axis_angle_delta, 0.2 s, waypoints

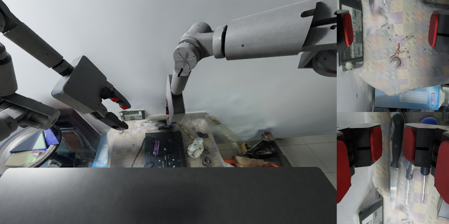R 539 -15 69, 27 7 -96, -96 -10 -28, 37. L 476 212 161, 8 -31 -95, -100 -3 -8, 106. Base. Head 0 52. Camera 139 -1 638, 61 -1 -79, -1 -100 1

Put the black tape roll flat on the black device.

right position: -1.6 -0.6 1.4; rotation: 0.74 0.51 -0.43 0.3; gripper: 4.9
left position: 0.0 0.0 0.0; rotation: 0.88 0.39 0.29 0.9
base: 0.0 0.0 0.0
head: 0.0 -0.1
